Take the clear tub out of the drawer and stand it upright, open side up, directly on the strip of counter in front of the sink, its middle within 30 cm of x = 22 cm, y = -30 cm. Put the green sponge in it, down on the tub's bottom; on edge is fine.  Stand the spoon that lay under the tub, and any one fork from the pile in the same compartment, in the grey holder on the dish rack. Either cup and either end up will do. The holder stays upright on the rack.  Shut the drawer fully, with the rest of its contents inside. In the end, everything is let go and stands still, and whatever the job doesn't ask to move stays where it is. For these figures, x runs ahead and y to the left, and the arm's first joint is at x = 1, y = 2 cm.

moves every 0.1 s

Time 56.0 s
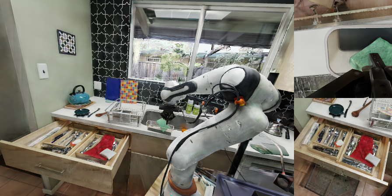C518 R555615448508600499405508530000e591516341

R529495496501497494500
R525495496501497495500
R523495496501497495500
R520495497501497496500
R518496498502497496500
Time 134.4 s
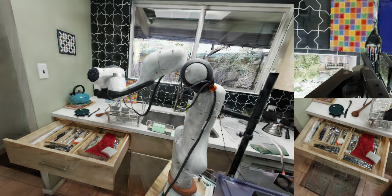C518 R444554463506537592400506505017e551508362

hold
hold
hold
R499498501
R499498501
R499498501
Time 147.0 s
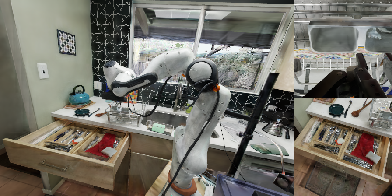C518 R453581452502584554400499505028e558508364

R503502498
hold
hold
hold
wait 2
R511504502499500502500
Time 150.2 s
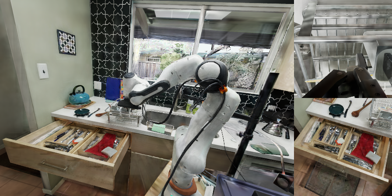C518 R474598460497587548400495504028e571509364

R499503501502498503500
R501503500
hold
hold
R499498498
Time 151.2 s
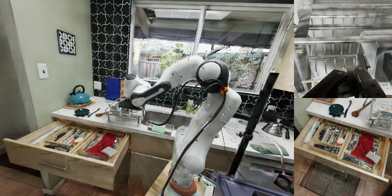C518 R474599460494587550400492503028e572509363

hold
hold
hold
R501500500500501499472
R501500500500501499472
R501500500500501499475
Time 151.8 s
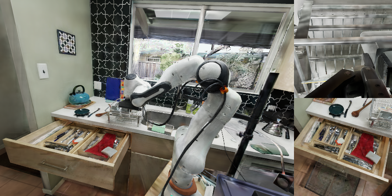C518 R474599460494587550400491503010e572509363

R501500500500500499485
R502500501500500499495
hold
hold
hold
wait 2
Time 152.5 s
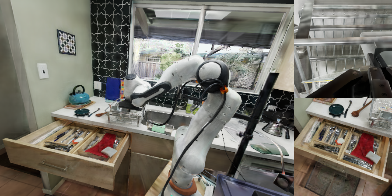C518 R474599460495587550400492503003e572509363

hold
hold
R500501502502500499497
R500503503504501499497
R500505504505501499497
R499507505505501499497
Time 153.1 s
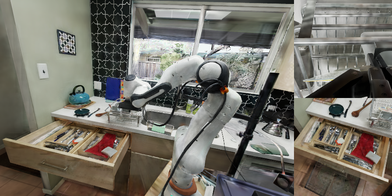C518 R475599460496585552400494503003e572509363

R499508507504501500497
R498509508502500500497
R497510508
R496510509501500500497
R495510509494499501497
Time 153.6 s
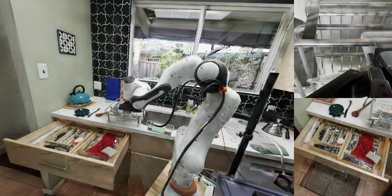C518 R476601461499584554400496504003e570508363

R494510509487499501497
R494511509480499502497
R493511508477499501497
R492511507477499501497
R490509505477499501497
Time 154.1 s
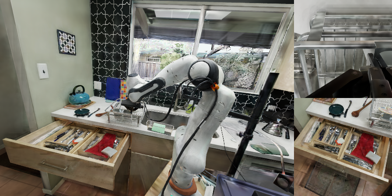C518 R478605463498595532400496505003e566508367

R489506504484499501497
R488503503491499500497
R488500503496499500497
R488498502
R488498502
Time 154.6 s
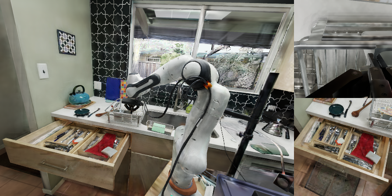C518 R478607463499598522400497506003e561508369

R488498502
R489499502
R492499502
R496499501
R499499501
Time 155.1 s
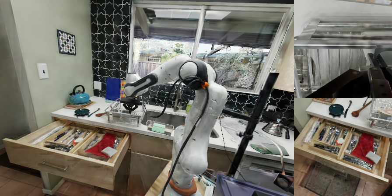C518 R475606463498598521400497505003e559508370

hold
R502499501
R502499501
R502499501
R502499501
R502499501
R502499501
R502499501
R502499501
R502499500
R502499500
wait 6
R500500499500499500519
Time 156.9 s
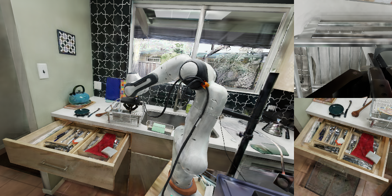C518 R475606464497598520400496505004e559508370

R500500499500499500519
R499500500501499500517
R500502499500500500508
R500503499
R500504499
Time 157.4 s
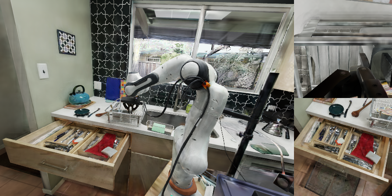C518 R475605464496598520400495505022e560508370

R500503500
R500503500
R500502501
R500502501
R500502501
R500490498
R500478496
R500463491
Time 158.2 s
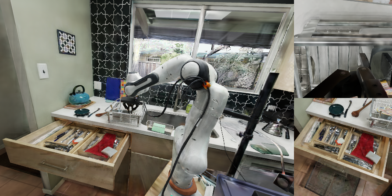C518 R475604463497598521400496504022e561508369

R500450486
R494458475503502499494
R488472465507503499494
R484489458509504498494
R481502453509504497493
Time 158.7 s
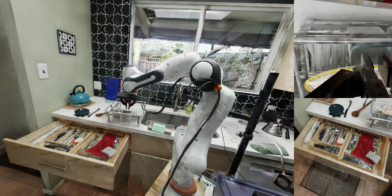C518 R469593454498596529400496504015e566508366

R482508453509504497494
R482509455509504498500
R488507466507504499500
R488506467508504499494
R487507467509504500494
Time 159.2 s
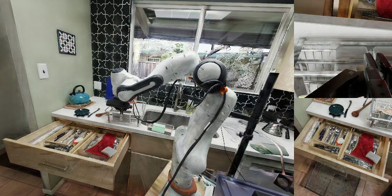C518 R461597439502592540400499506007e565508362

R484508463510505499494
R487507468508504500500
R487509468507504499500
R486511469508504498500
R484513466509505498490
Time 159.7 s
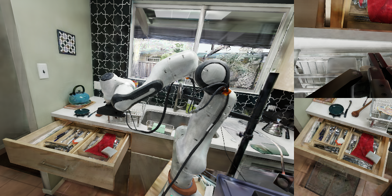C518 R455600426502587549400498508003e563507360

R486512471507505498496
R485514470506504498497
R484516469506504498500
R482518466506504498500
R485515471505504498500
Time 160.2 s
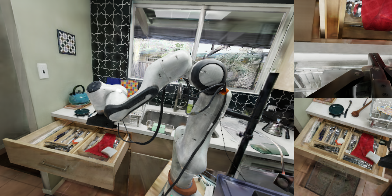C518 R449605415504583555400498509000e557507358

R484516470506504498500
R483515470506504498500
R480517467507504498500
R481513473506504498500
R480515472506504498500
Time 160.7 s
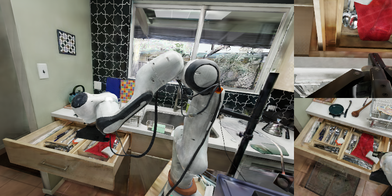C518 R444614402506579561401499510000e548508357

R479516471507504498500
R477518467507504498500
R480514472506504498500
R479515471506504498500
R478515470507504498500
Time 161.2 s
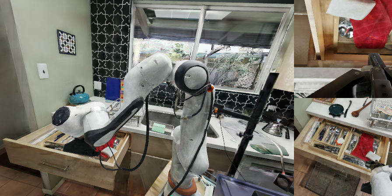C518 R439620391508576565401500512000e538509355

R476517467508504499500
R479515471507504499500
R479518471507504499500
R478520471508504498500
R477523469508504498500
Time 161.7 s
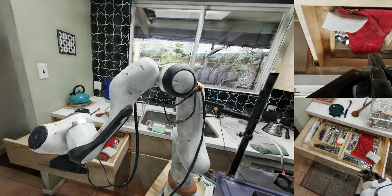C518 R432628379510571570401500514000e524514353

R480519473507504498500
R480525475506503499500
R481528477504503500500
R480533477503503500500
R484526481503503500500
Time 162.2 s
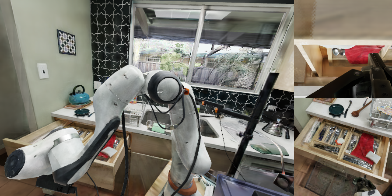C518 R427639370511569572401501515000e512521349

R485530485503502500500
R486534488503502500500
R488531491503502500500
R490533500
R493534510
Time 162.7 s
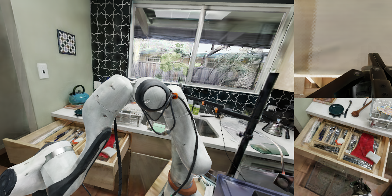C518 R425650367513568573401502516000e504527348

R495528518
R496521523
R498512525
R499505525
R502502526
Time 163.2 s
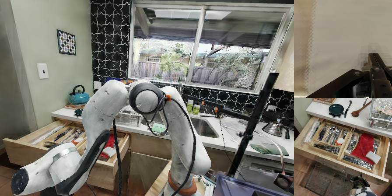C518 R425658376514567573401501517000e500531350

R504500527
R507498535
R510496547
R511495551
R513494556
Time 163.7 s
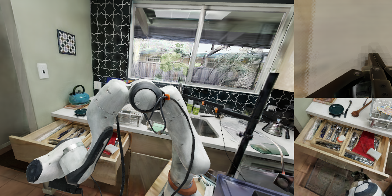C518 R425659387513567573401500517000e501530353

R514494558
R514494557
R511493541
R511493538
R509493536
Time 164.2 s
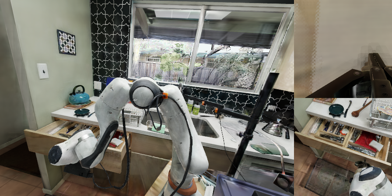C518 R429660404514566573402501518000e502529358

R509493540
R507493530
R508494533
R508493535
R509493541
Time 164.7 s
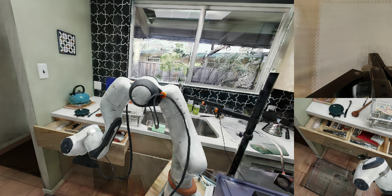C518 R431660419514566574402501518000e503528363

R507493531
R508494533
R508493535
R508493541
R506494532
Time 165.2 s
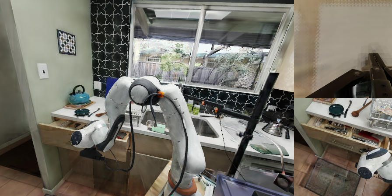C518 R433660432513567573402500517000e504528367

R508493539
R509493544
R507494541
R507494543
R505495543
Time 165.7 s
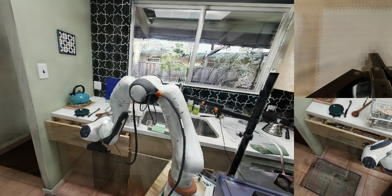C518 R437659445513567573402500518000e505528371

R501496532
R499497530
R497498526
R495499520
R495500519
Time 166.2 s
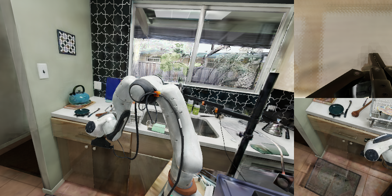C518 R440658454514567573402500518000e506529375

R495500518
R495499518
R495499517
R494499516
R494499515
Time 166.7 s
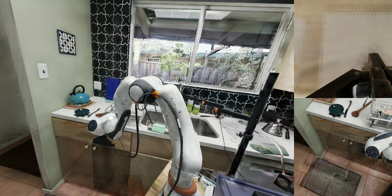C518 R440658459514567573402500518000e505529376

R494499514
R494499515
R494499512
R495498512
R495498512
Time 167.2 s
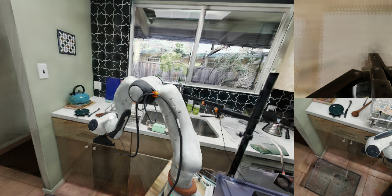C518 R440658460513568572402500518000e505530377

R495498512
R495498512
R495498512
R496498512
R497497511
R497497511
R497497511
R496496500
R494495488
R493492473
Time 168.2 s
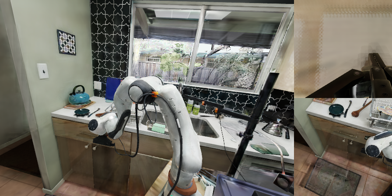C518 R439659459512568572401500517000e505530376

R492489459
R494486449
R500486458
R505467459501503500514
R508449460501504500512
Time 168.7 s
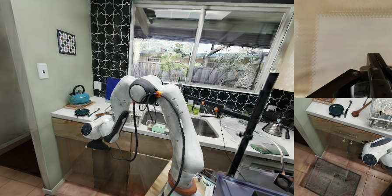C518 R434656447510567573401500514008e506527371

R510429464500504500523
R512416467500503499514
R514434475499502499526
R517435478499502499518
R518435478499502498510
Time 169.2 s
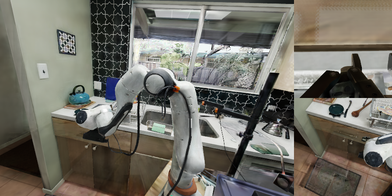C518 R434632440510566574401498515039e520517366

R517428476499502498515
R515421474499502498513
R515417472498502498527
R515417473498502498519
R513419474498502499523
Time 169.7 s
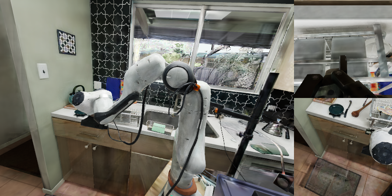C518 R435607436511566575401499515065e533511362

R512422475498501499515
R511432477497501498522
R510441478497501498514
R508462482497502498506
R507481485497502498500
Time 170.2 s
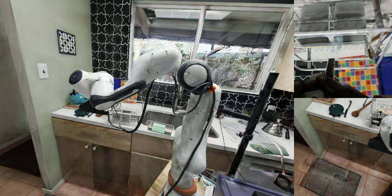C518 R437580431510565575401498515088e545508359

R506495488497502498500
R506501489497502498500
R505501489497502498500
R505501489497502498500
R504500491498501498500
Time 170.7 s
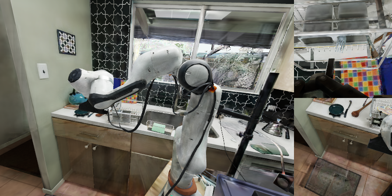C518 R438580430511566574401499516088e545508359

R502499494
R501498497
hold
hold
hold
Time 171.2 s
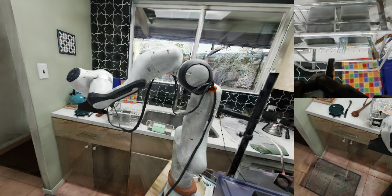C518 R438579428513567573401501516088e545508359

hold
hold
hold
hold
hold
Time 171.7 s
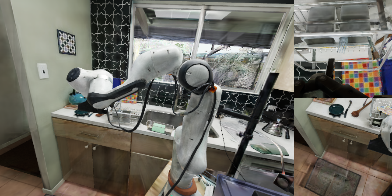C518 R438579428513567573401501516088e545508359

hold
hold
hold
hold
hold
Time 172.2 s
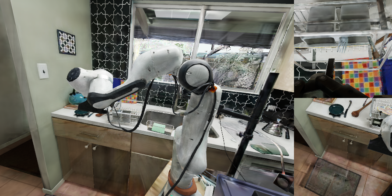C518 R438579428513567573401500516088e545508359

done
